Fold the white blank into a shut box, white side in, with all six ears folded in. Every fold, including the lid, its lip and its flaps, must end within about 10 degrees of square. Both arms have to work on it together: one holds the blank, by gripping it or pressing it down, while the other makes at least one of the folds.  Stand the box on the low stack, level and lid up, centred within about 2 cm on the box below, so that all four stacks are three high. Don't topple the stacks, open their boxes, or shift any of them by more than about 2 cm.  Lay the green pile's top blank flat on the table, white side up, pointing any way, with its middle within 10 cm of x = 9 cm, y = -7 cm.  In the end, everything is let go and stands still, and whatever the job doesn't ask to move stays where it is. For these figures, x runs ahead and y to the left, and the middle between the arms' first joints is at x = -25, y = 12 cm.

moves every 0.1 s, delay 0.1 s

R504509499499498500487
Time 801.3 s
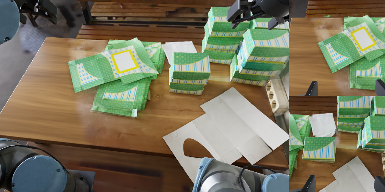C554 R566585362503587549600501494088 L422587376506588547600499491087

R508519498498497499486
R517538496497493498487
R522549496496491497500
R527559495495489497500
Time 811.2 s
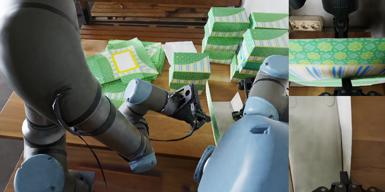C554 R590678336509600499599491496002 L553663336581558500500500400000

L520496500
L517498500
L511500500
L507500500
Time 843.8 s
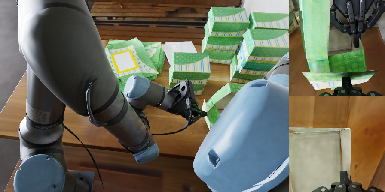C554 R578673335474596488508489401002 L552668345582558500500500400000

L517501502
L510501502
L504500500
hold
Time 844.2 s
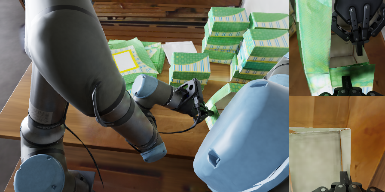C554 R578673335474596488508489401002 L557668345582558500500500400000

hold
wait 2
L481494501
L461488502
R501502506501500496498 L447478502
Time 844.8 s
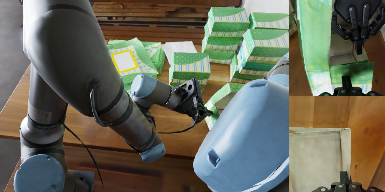C554 R578673335474596488508489401002 L553667345582558500500500400000

R501505511501500491498 L450473500
R502508521501500486498 L454467497
R503510526501500485498 L456464496
R505509529501500486498 L464464495
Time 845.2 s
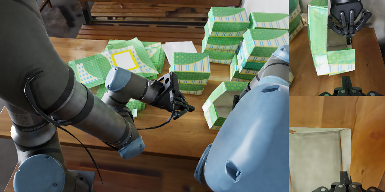C554 R578675340485598489506490401002 L536657345582558500500500400000

R507507527501500488498 L470468496
R505505518501500493498 L480477496
R503503511501500496498 L485482498
R501501503 L494492498
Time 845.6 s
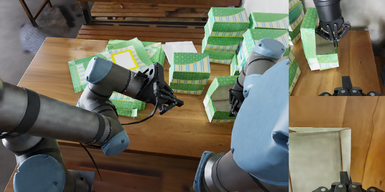C554 R580677349498600490505490401002 L525647343582558500500500400000

L497496500
R501500497507500501528
R501500493514500501528
R501499495525500503528
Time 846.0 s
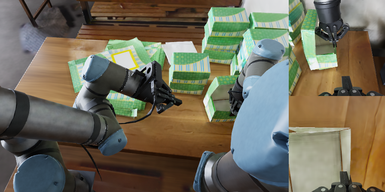C554 R581678349499600495505495400009 L524645343582558500500500400000

R500497499531500503515
R500491502533500504500
R500486500532500503500
R501477497521500502500
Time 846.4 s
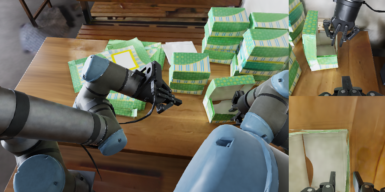C554 R580676348494595532504532405030 L524645343582558500500500400000

R501470493512500501500
R497467493501514508500
R495470495498528515500
R482485498495544524500
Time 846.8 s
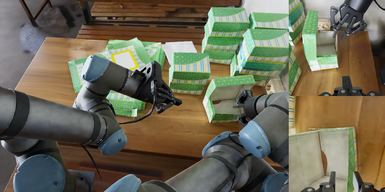C554 R580666346492589545493545411030 L524645343582558500500500400000

R474496499495546524500
R476504499496534518500
R479503503496532518506
R486503504497523513506
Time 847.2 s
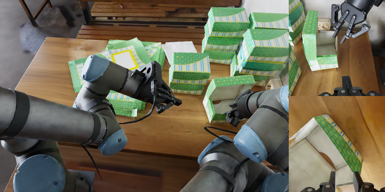C554 R573663346491589544441531426030 L524645343582558500500500400000

R479503507495533519506
R485503505497524513500
R480505512495534519500
R481506519495538521500
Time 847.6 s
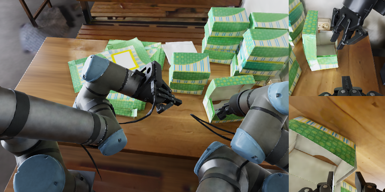C554 R567664348489589544414514451036 L524645343582558500500500400000

R482512518495536521500
R491514513497525514500
R496522510499510505500
R496528513499504502500
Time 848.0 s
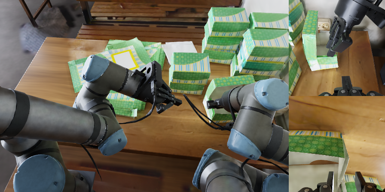C554 R562668354487589545401492486036 L524645343582558500500500400000

R495531513499500500489
R496528512499500500489
R497517506500500500464
R498507502500500500474
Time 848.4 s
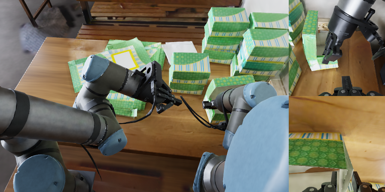C554 R560677359487589544401491488026 L524645343582558500500500400000

R500500499500500500475
R500500500500500500492
hold
hold
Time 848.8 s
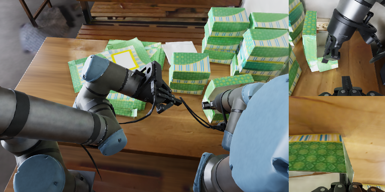C554 R560678359487589544401492488004 L524645343582558500500500400000

hold
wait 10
R501488499500501500497
R502476498500502500497
R503450498500504500497
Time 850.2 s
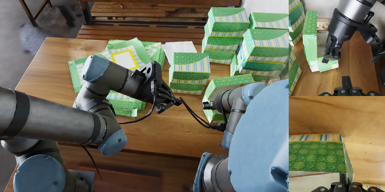C554 R560676359487589544401491488004 L524645343582558500500500400000

R504435498500505500497
R500419502501506500497
R496418506501506500497
R486420518500507500497
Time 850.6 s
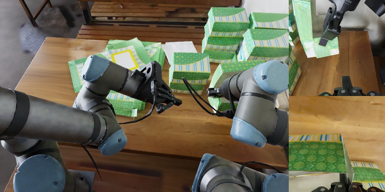C554 R560653358489589545401491495004 L524645343582558500500500400000

R479425527500507500497
R464444543500507500497
R457459552500506500497
R449483562500506500497
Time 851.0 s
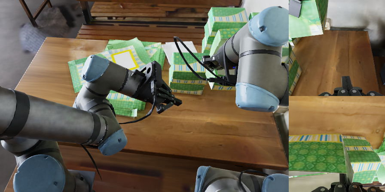C554 R554630367493589546400491502004 L524645343582558500500500400000

R448495563500506500497
R453511556500506500497
R460514548500505500497
R474515533500504500497
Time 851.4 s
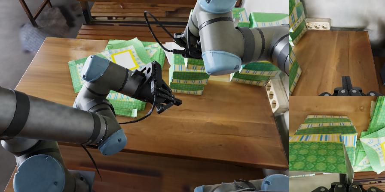C554 R533627391497589546401491510004 L524645343582558500500500400000

R481511524
R490513514
R492517511
R496516505
